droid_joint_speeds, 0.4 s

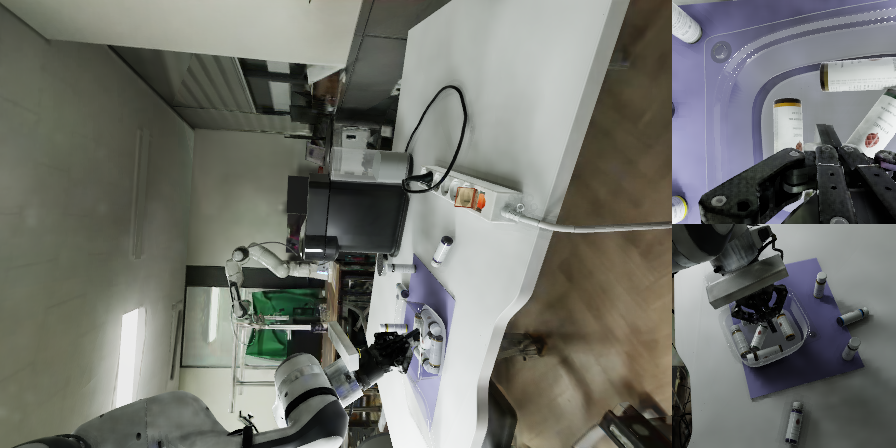R joints 11 34 -1 -122 -76 155 -21, 580 65 34, 35 -37 -86, -93 -26 -27, 0. Camera 50 -497 308, 88 47 -10, -7 -9 -99

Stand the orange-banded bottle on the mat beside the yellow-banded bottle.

[0.03, 0.14, -0.03, 0.16, -0.20, 0.01, 0.03, 0.65]
